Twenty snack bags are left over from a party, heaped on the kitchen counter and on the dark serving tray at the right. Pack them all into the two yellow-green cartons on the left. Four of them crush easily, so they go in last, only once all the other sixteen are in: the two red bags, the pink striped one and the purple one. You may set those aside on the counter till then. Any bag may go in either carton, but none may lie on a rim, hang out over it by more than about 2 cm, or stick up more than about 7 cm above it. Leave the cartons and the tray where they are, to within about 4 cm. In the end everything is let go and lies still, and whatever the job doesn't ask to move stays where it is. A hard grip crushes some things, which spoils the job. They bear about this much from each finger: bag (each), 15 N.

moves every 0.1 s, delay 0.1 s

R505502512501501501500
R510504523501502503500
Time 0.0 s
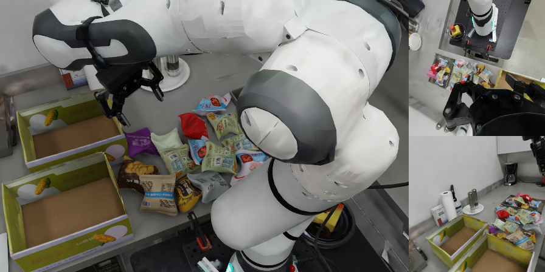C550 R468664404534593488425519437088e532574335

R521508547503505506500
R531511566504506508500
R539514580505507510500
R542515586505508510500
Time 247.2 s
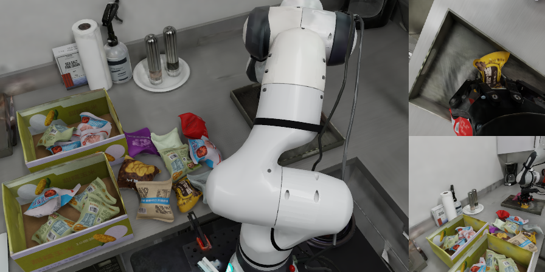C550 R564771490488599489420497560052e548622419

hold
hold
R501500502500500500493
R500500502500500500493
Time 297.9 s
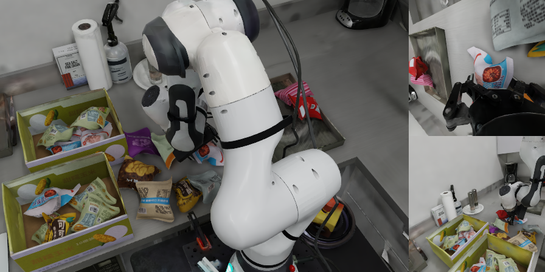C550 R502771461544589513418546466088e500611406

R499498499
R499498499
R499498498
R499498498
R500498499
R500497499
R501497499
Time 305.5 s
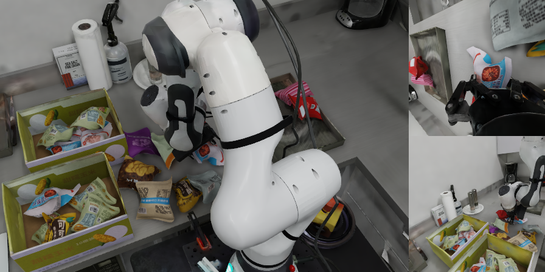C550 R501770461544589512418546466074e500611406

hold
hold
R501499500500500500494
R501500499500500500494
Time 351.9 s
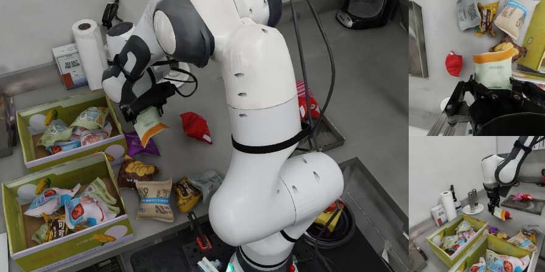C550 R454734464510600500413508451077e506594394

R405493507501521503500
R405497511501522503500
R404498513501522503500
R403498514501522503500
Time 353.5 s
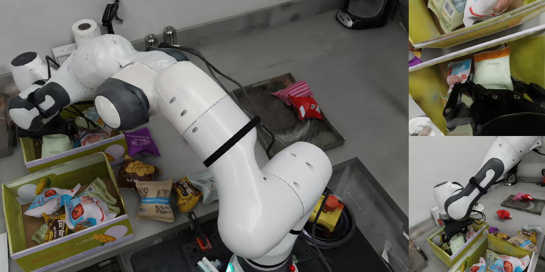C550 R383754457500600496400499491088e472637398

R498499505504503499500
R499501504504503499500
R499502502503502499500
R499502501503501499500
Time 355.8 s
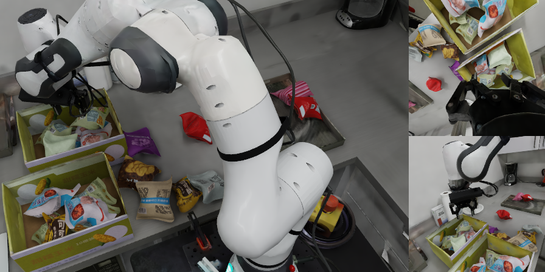C550 R407719456501600502402500522070e489600387

R608512452498528502500
R604510453498528502500
R601508454498528502500
R598506456499529502500
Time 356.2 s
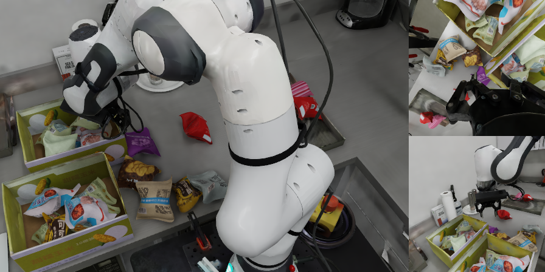C550 R437726446502600501412501548070e501588380

R597506457499529502500
R595506458500528502500
R593509460500528503500
R592511461500528503500
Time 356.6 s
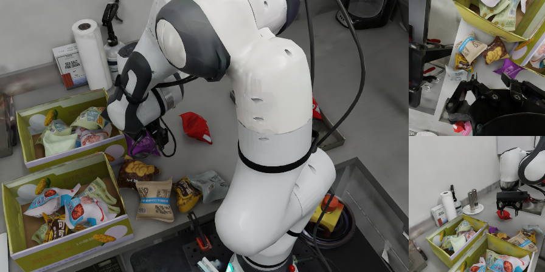C550 R466731437502600500430502571070e511581375

R588519463500524503500
R584526465500519502500
R570540470500512502500
R558551475500506501500
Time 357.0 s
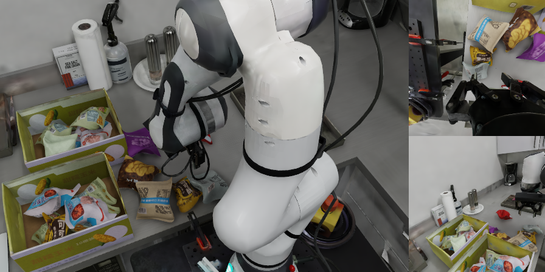C550 R492739428501600500449500586070e517580374

R537553484
R521552491
R507537496
R501522500
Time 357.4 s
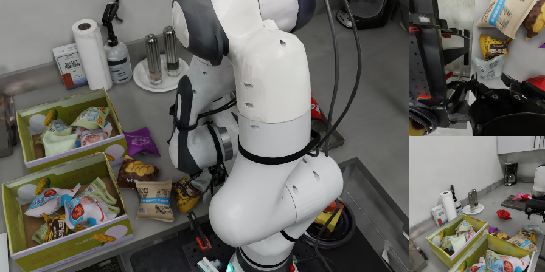C550 R504752422501600501454500589070e515586386

R499510503
R499503504
R500500503
hold
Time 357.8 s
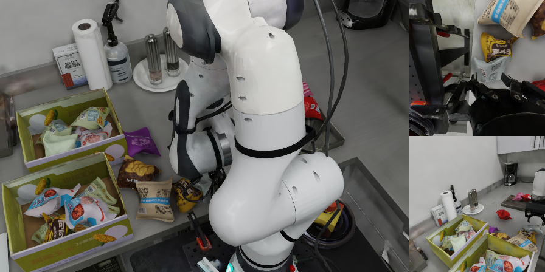C550 R504757422501600500453500588070e513589391

hold
hold
hold
hold
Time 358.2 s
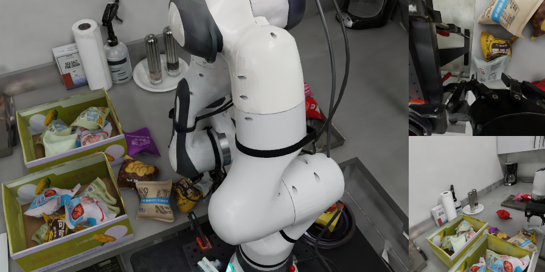C550 R504757423500600500452500588070e514590391

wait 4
R500503499
R500506499
R500509499
R500511500
R500513501
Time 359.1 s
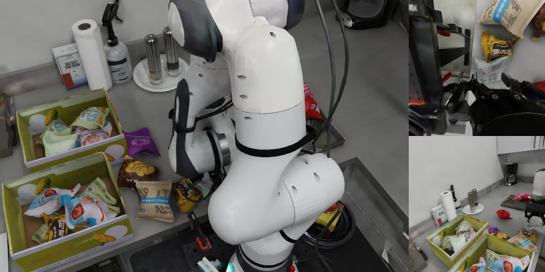C550 R504757422500600499452501588070e514590392

R500513502
R500514502
R499513502
R499513502
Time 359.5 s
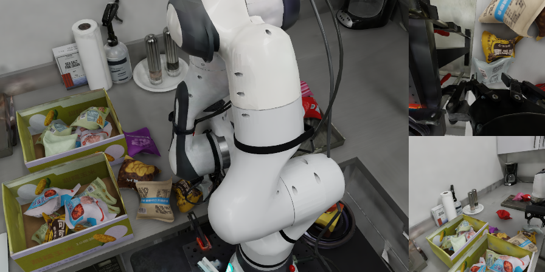C550 R504760422501600499452501588070e513593395

R499512502
R500512502
R500513502
R500513502
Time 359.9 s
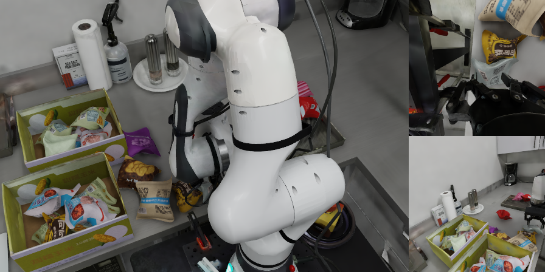C550 R504763422501600499452501588070e512595398

R500513501
R500513501
R500500500
R500500500
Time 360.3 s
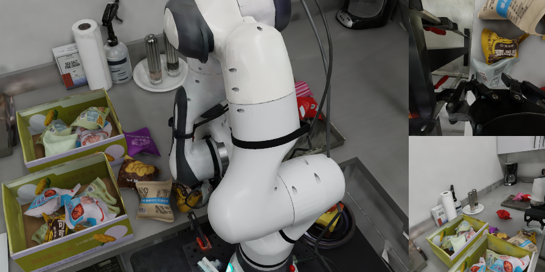C550 R504765423500600500452500588070e511598400

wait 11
R500505499
R500505499
R502506507
R504506515
R506507528
R508508537
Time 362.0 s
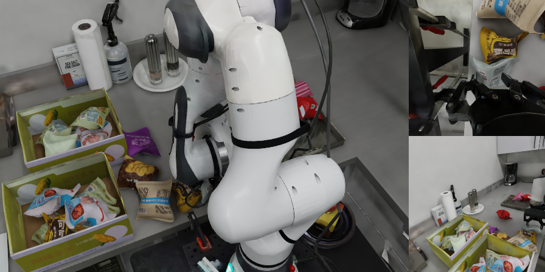C550 R504766424500600500452500588070e511598401

R510510542
R511511542
R509512532
R508512527
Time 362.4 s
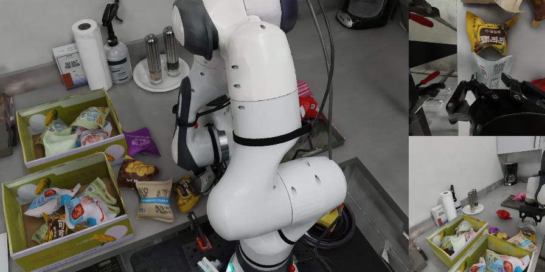C550 R506766436500600501453499588070e514599403

R507513523498498499500
R506513521498498499500
R506512519
R506511515
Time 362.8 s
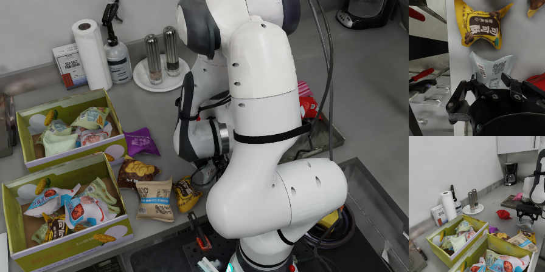C550 R508768442500600501453499588070e516601405

R505511513
R505511513
R506511513
R506511514
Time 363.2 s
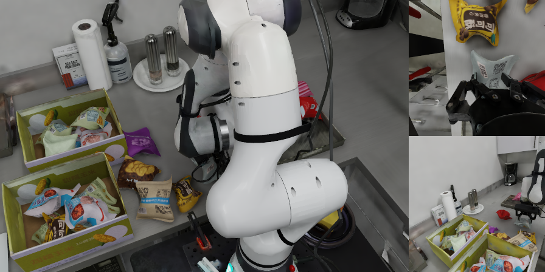C550 R508768445499600501453499588070e517602406

R506511513
R506511510
R505511507
R505512505
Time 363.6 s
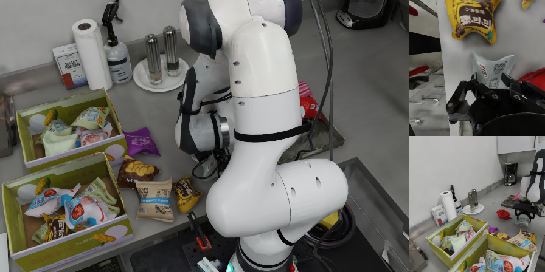C550 R509768447499600501453499588070e517603407

R505512505
R500500500500500500500
hold
hold
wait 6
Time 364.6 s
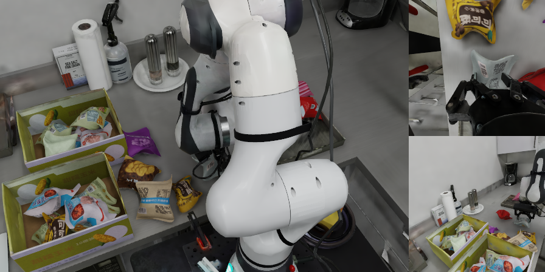C550 R509768448499600501453499588070e517603407

hold
hold
R500491500500500500517
R500481500500500500517
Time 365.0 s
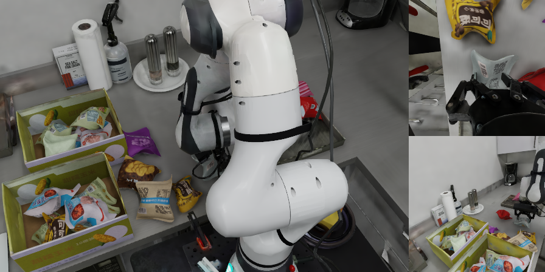C550 R509768448499600501453499588072e518602406

R500465500500500500515
R501450498499500500505
R501448496
R502450495
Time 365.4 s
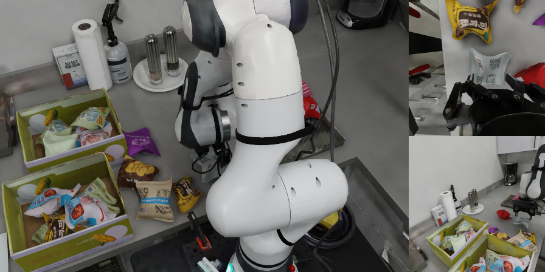C550 R508761449499600501453498588087e519598402

R502465493
R501479492
R501490492
R500496494
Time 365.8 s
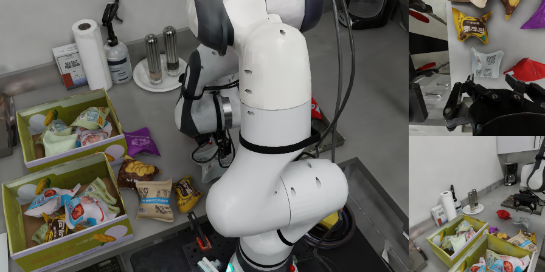C550 R509752449498600502454498589087e521590394

R500498496
R499497497
R499497498
R499497499
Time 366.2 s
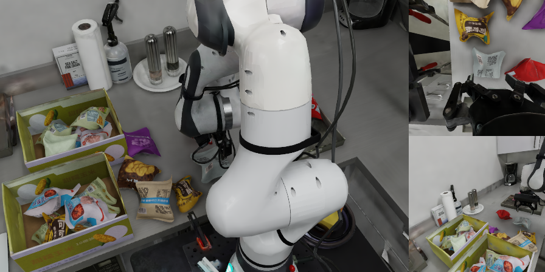C550 R509752448499600501454499589087e521590394

R499497499
hold
hold
hold
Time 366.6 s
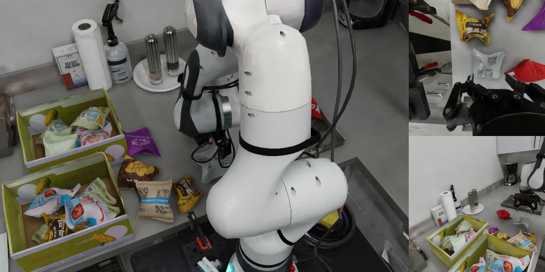C550 R509751448499600500453499588087e521589393

hold
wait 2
R500502501501495501500
R500502502501489502500
R501503503502478505500
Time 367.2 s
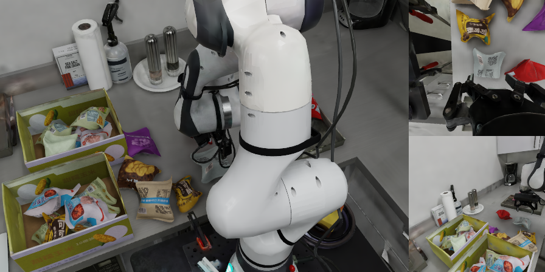C550 R509751447499600500452499588087e521589393

R502504505503469508500
R504506507504462510500
R505507509505459511500
R502509510505457512500
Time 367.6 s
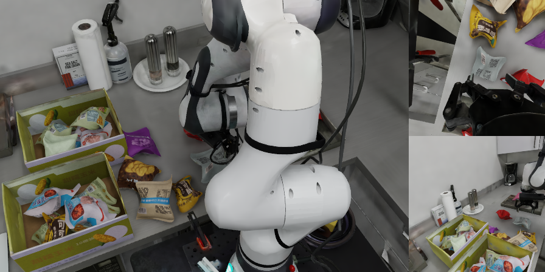C550 R509751447493600499428495569087e529589394

R499511510505456513500
R496512511505455513500
R494512513505455514500
R493512515504455514500
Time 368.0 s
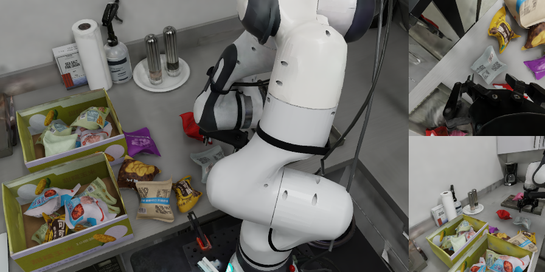C550 R512752447484599497406486530087e543592396

R492511516504456514500
R492510517504458514500
R491509518504460514500
R491507518504468513500
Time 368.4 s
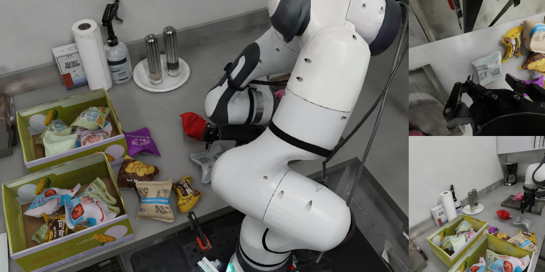C550 R513754447478597489404476486087e555596398

R490506518504475512500
R490505516503484509500
R490503515503491507500
R490502514503496505500
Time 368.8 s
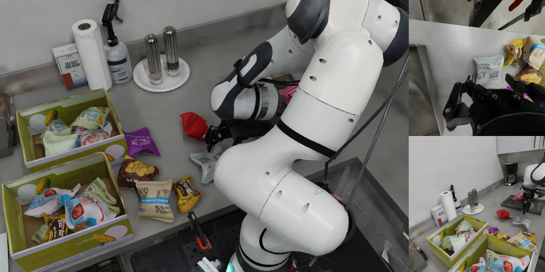C550 R513755448474595484412470462087e562601399

R491501513502498505500
R492500513502499504500
R493500513502500504500
R494501511502500504500
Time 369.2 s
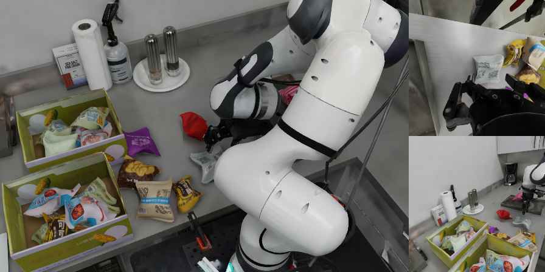C550 R512755449473595484414469460087e563602399

R496501507501500503500
R498502504
R499501501
hold
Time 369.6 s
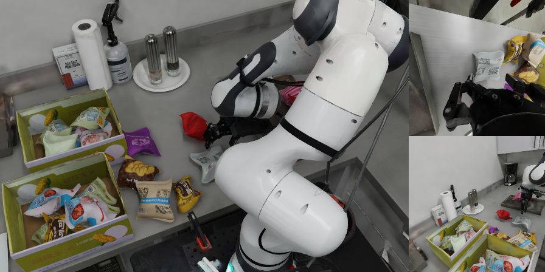C550 R511756452470594485415467460087e566604400

hold
hold
hold
hold
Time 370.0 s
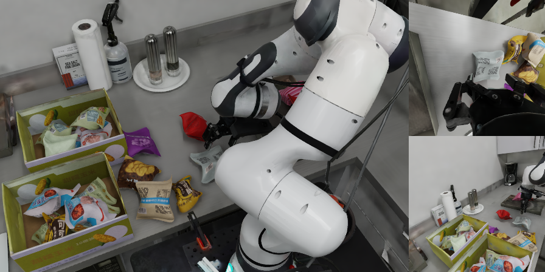C550 R510756452470594485415466459087e566604400

hold
hold
hold
hold
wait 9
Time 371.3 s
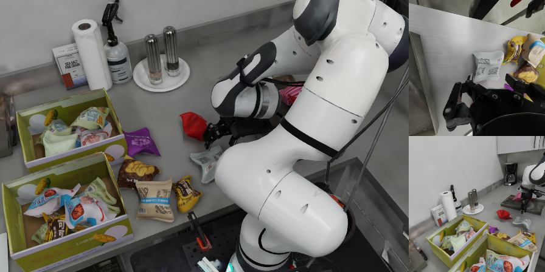C550 R511755451470594485415467459087e566604400

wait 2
R499503500
R498506500
R497509499
R495511499501501499500
R494512500
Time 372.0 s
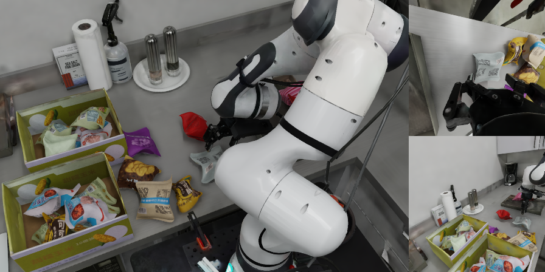C550 R511756451471594485415467459087e565604400

R493513500
R493513500
R493514500
R492515500
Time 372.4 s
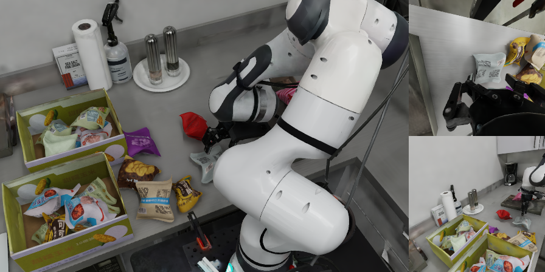C550 R511758450473595485414469459087e563604402

R492514500
R491515500
R491516501
R491517501
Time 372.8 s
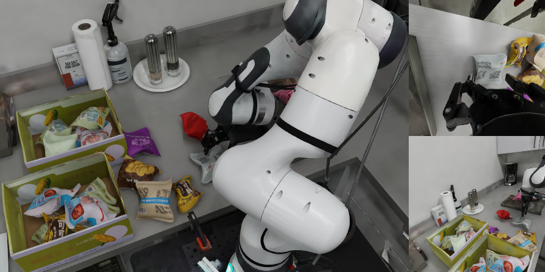C550 R510760449473595485414469458087e562605403

R491517502
R490516502
R488515502
R487515502
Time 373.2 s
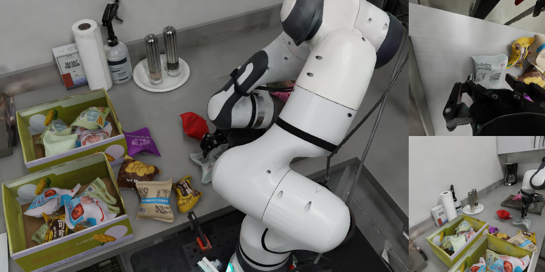C550 R509762448473595485414469459087e561607405

R487514502
R489515502
R490517503
R491518503
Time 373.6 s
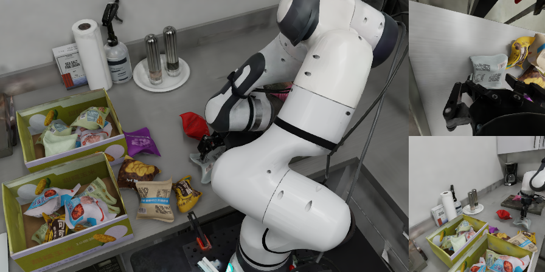C550 R507764448473595486414469458087e560608406

R491519503
R490520503
R490520502
R490520502
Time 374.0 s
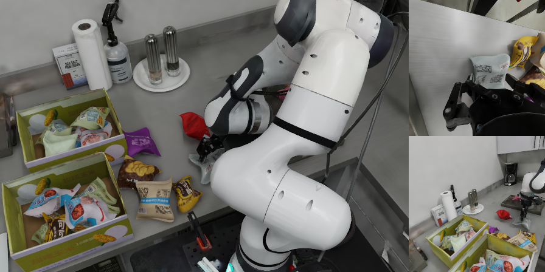C550 R506767447473595486414469458087e559610408

R490520502
R491519503
R493516503
R494514503
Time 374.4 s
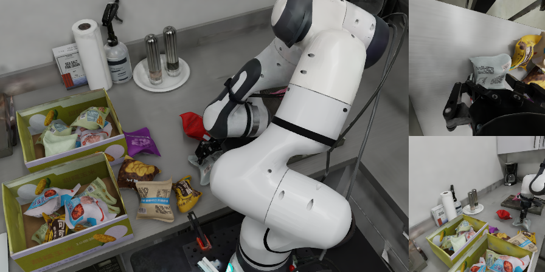C550 R505769447473595486414469458087e559611409

R495513504
R496512504
R496512504
R500500500500500500500
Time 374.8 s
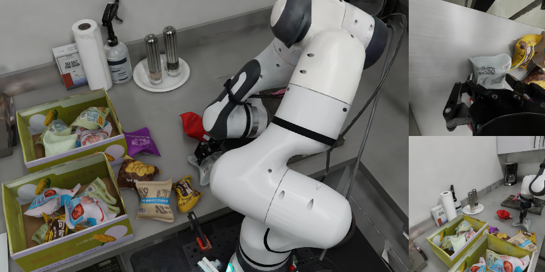C550 R504770447472595486414469459088e559612410

R500500500
hold
hold
R499497499
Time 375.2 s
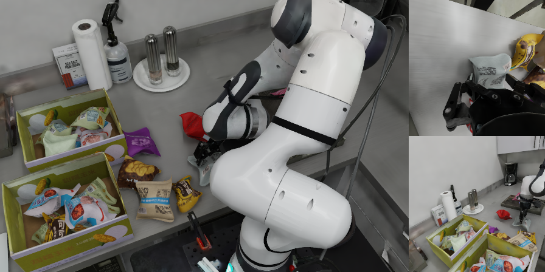C550 R504770447472595486415469458088e559613411

R497496498
R494494497
R492492496
R493492496
R493495495
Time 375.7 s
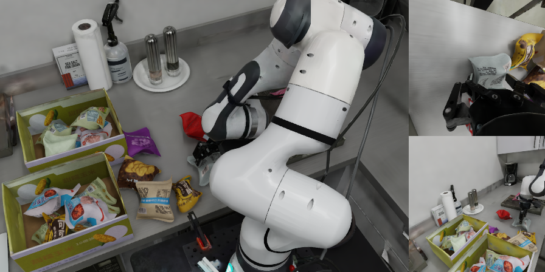C550 R503770447472595486415469459088e558613411

R494498495
R495501495
R496502494
R497502495
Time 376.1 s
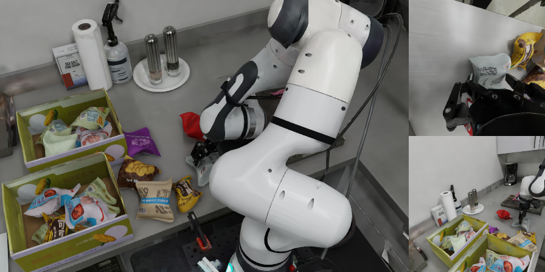C550 R502771447472595486415469458088e557613411

R497501495
R497500495
R498500496
R498500496
R498500496
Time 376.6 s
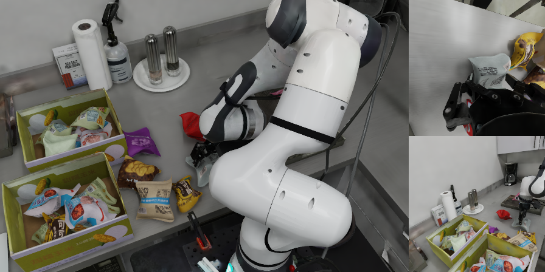C550 R502771446473595486414469458088e557613411

R498500497
R499500498
hold
hold
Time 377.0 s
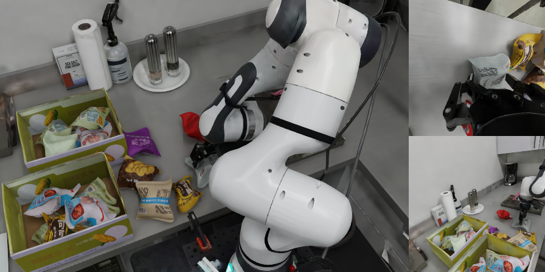C550 R501771445472595486414469459088e556613412

hold
R499502500
R498505499
R498506499
R498505500
R499504500
R500503501
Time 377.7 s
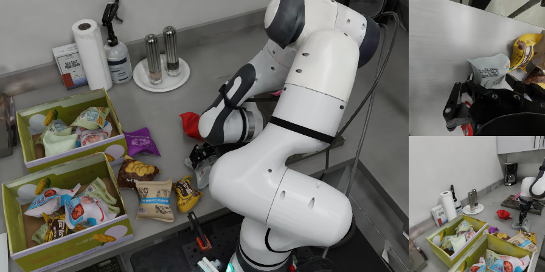C550 R501772445472595486415469459088e556614412

R500502502
R501502502
R501502502
R501501502
R500501502
R500501502
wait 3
